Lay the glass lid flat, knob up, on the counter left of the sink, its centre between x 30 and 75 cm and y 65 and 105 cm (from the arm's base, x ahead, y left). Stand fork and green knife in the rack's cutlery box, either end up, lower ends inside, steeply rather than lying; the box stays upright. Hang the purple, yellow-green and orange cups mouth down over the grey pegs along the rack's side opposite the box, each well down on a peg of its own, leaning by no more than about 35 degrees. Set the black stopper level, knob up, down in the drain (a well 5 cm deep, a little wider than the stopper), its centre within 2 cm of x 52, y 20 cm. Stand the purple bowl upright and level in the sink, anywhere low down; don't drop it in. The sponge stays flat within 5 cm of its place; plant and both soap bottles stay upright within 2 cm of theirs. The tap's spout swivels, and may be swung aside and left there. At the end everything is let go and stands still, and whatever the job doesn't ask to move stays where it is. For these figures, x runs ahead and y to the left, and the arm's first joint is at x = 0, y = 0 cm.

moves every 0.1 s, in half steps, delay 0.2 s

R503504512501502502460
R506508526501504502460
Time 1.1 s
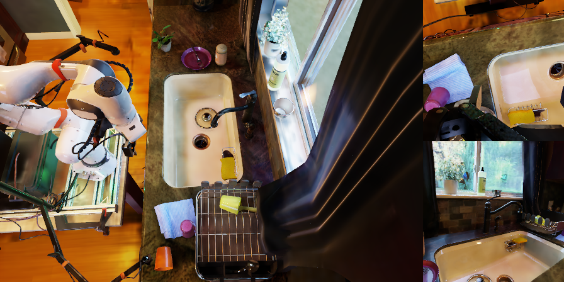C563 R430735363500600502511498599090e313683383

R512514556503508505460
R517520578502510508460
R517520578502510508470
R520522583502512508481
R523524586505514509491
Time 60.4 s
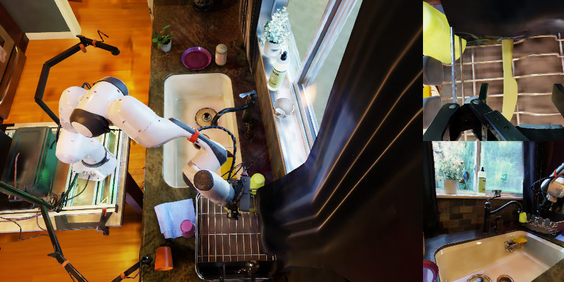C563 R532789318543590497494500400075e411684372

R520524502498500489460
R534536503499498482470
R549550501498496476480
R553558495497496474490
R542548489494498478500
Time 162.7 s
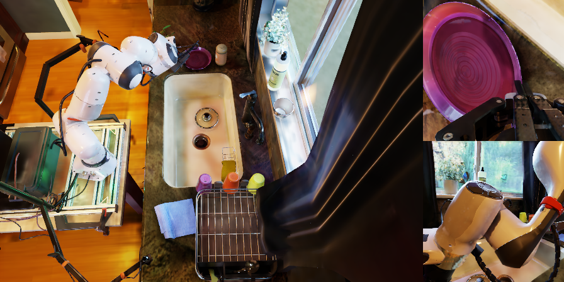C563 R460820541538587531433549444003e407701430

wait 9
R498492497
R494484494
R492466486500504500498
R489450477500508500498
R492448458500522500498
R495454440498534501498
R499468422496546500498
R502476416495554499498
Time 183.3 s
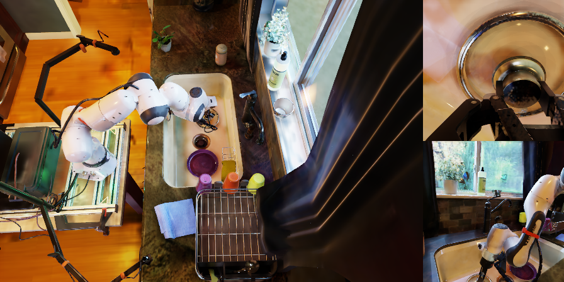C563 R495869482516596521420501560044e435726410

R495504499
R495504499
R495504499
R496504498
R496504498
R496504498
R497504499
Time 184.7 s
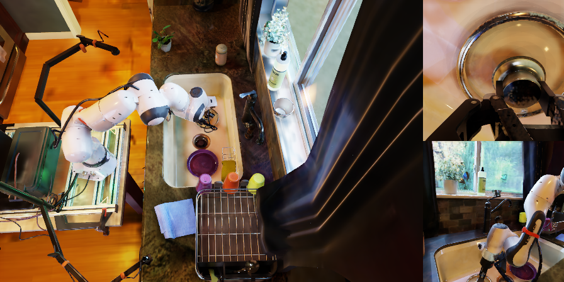C563 R495869481515597520420500560044e435726409

R498454504
R499426505
R495388524
R495356540500498496490
R491334556500496496490
R486328564498494497490
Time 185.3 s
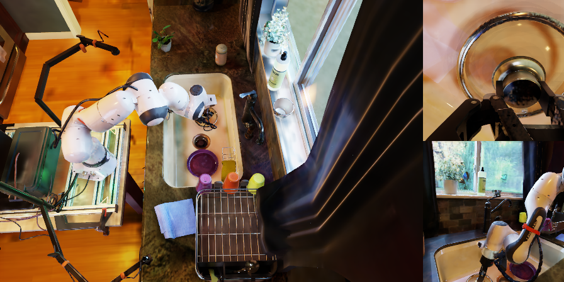C563 R493864483513597520420498561044e434722407

R483328566498492497490
R483332563497494495490
R485336562499494494490
R485340562500494496490
R486342564500494496490
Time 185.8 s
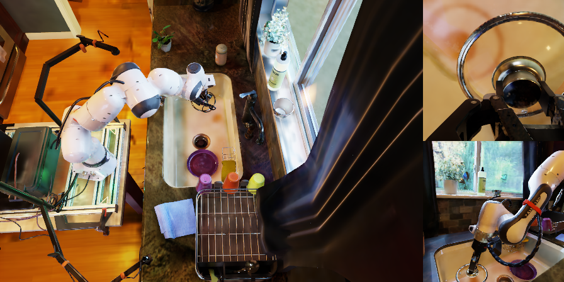C563 R489838496511597520418498557044e427708407

R489342564500494496490
R492354574499496494490
R494364585500496493490
R494390594501496495490
R493414599501496495490
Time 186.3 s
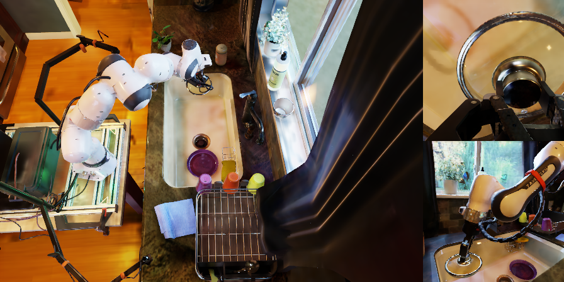C563 R482815508509598518415498553044e420698408

R495432595501498495490
R497450599504498495490
R498464608504500495490
R498474612504502495490
R499480618504504495490
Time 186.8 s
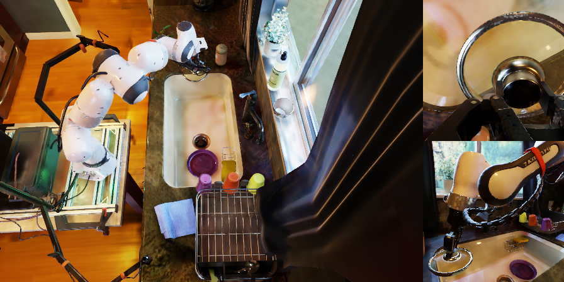C563 R476804522509598517413499549044e417698414

R500482620504504495490
R503480621503504494490
R516480595505506493490
R516480595505506493490
R515480598504506491490
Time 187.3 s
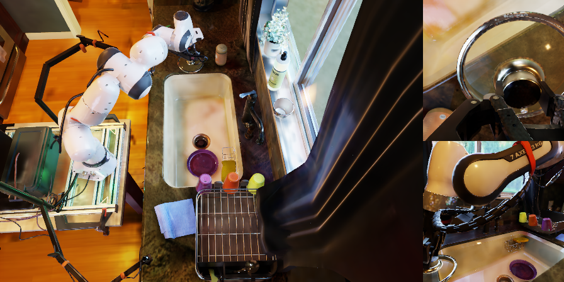C563 R469804539506598517411497546044e416706424

R510480608504504491490
R514480591503504489490
R510484596503504489490
R512488597503506489490
R516486588504506491490
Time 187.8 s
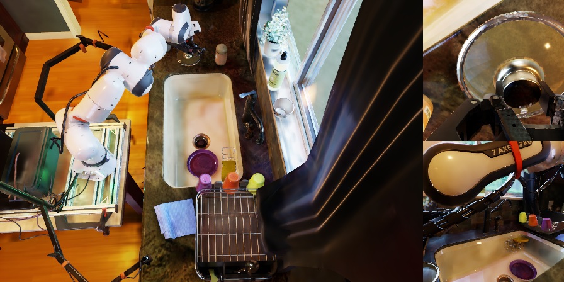C563 R465804553505598517410497544044e414716434

R520500570506506490490
R526510549506504490490
R531518530505504488490
R533516520505504488490
R532508519505504488490
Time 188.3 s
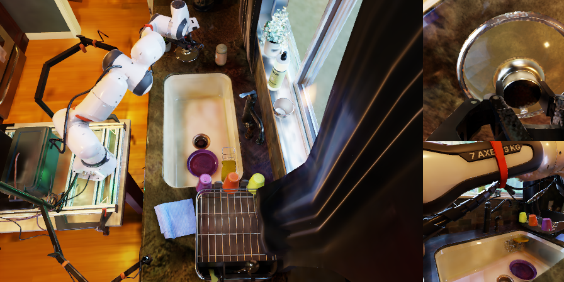C563 R462808561504599516411496545044e411725442

R529500522506504487490
R528494525508504486490
R528492525508502486490
R526496524509502488490
R525500523509504488490
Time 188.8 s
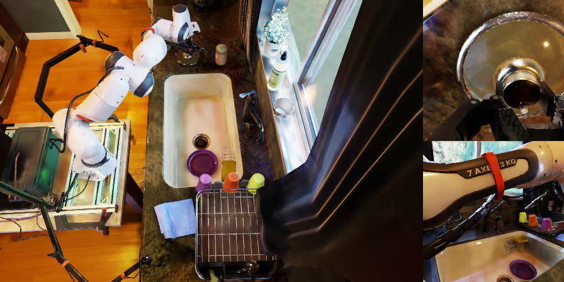C563 R463814560504599515411497545044e412728442

R524504521509504488490
R523504519507502489490
R520502518506504490490
R519502517506504490490
R519502517506504490490
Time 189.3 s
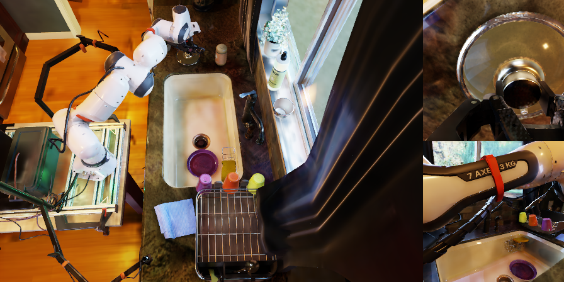C563 R464814561505599516411497545044e412729442

R519502517506504490490
R519502517506504490490
R516500516506504490490
R510500513503504494490
R507498512504504495490
R503498510
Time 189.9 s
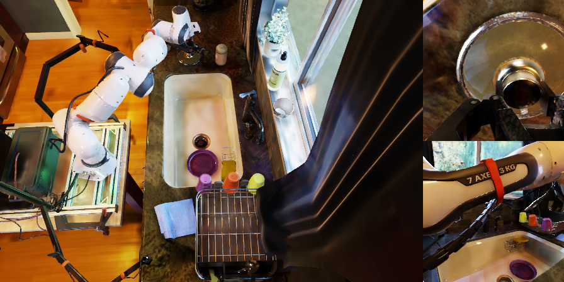C563 R466814562508598517411499545044e412729442

R502498508
R502498503
hold
hold
hold
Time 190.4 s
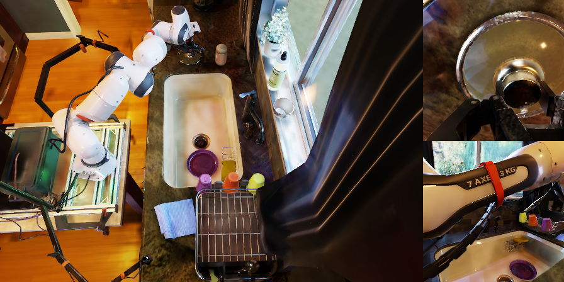C563 R467815563509598518411500546044e412729443

hold
R500498500500498500515
R500496500500498500515
R500496500500498500515
R500496500498498501508
R499488498
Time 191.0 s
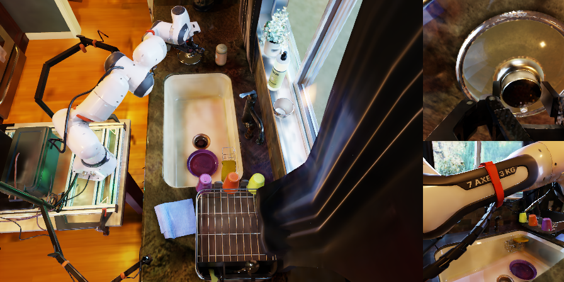C563 R467814563510598519411500546059e412729443

R498480497
R496458493
R493436488
R488410475
R481392460
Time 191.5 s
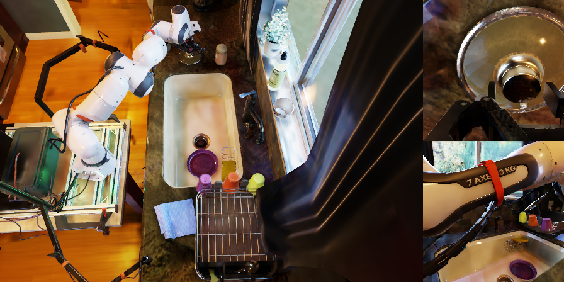C563 R467812564510597520412500547059e412728442

R470384425493498504500
R458384395491500505500
R448388366491500505500
R452422382491502505500
R448426375491502505500
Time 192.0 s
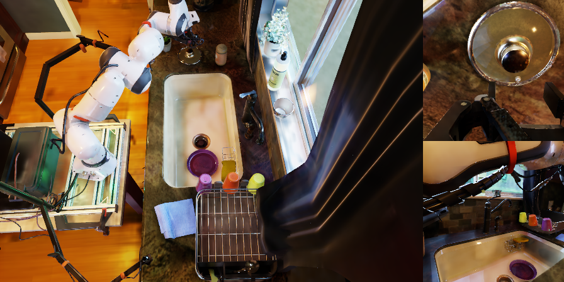C563 R466794560511597522411500546059e411716437

R447432381493502504500
R445428382
R453438395
R459450410
R466472434
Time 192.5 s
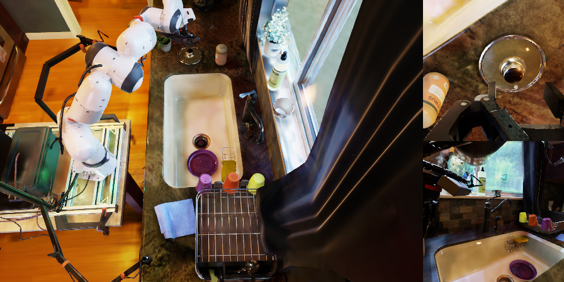C563 R461779544510598520411499547059e409696423

R474488455
R478496471
R482498478
R485498483
R485494483
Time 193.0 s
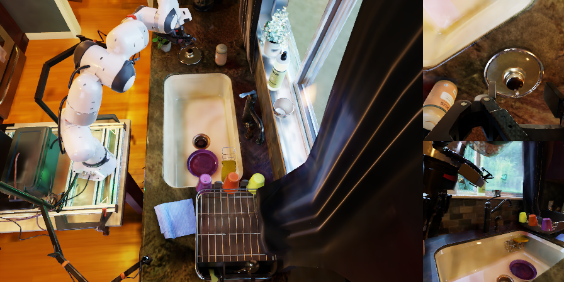C563 R458775537511598518412501547059e404688416

R489492485
R491492489
R494494494
hold
hold
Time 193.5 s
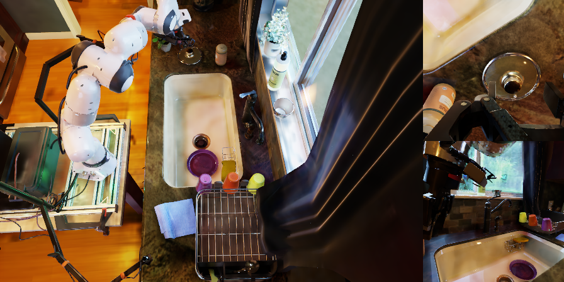C563 R457774535509598518412500547059e403687415

R502502503
R502502503
R502502503
R502502503
R502502503
R502502503
R502502503
R502502503
R502502503
R502502503
R502502503
R502500503
R502500503
R502498503
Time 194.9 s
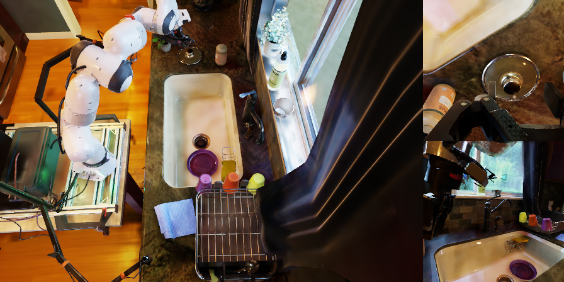C563 R456774534509598518411500546059e403686414

hold
hold
hold
hold
hold
hold
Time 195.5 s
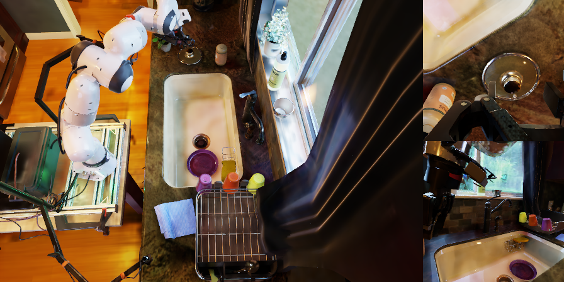C563 R457774535509598518411500546059e403687414

hold
hold
hold
hold
hold
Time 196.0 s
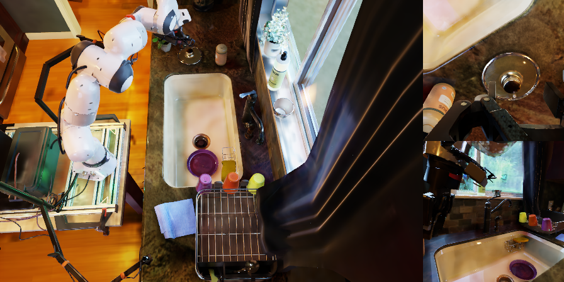C563 R457774535509598519411500546059e403687414

hold
hold
hold
hold
hold
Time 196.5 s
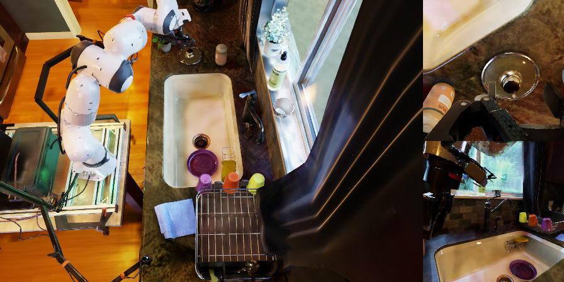C563 R456774535509598519411499546059e403687415

done
